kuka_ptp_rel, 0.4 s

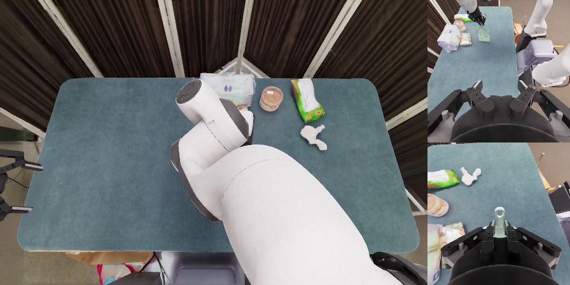R joints 52 17 -30 -123 -18 120 86, 486 -132 146, -10 -47 -88, -99 15 3, 20. L joints 0 -28 36 -140 -14 99 78, 325 378 319, 1 -56 -83, -100 -3 0, 85. Camera 234 -36 850, 37 0 -93, 2 -100 0

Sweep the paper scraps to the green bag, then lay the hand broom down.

R: PTP_REL {A1 -2.35, A2 -4.99, A3 -4.08, A4 -7.40, A5 -9.99, A6 8.36, A7 -7.93}
R: GRIP(0.0)
